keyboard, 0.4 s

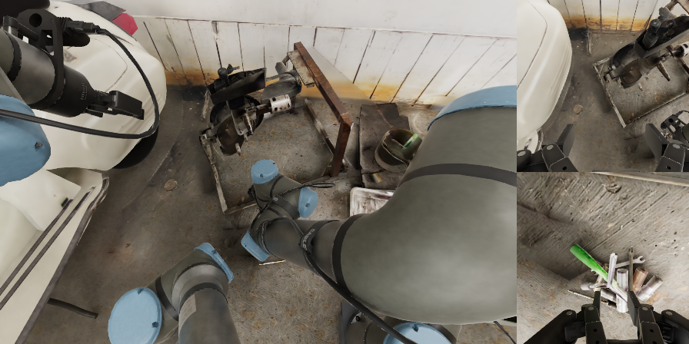R 14 820 228, 9 97 -22, 89 3 46, 37. L -305 323 335, 4 87 49, 99 2 -11, 88. Camera 939, -5 87 50, 100 5 0

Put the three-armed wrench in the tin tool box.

R> a2 f1 w1 e1 l1 x1
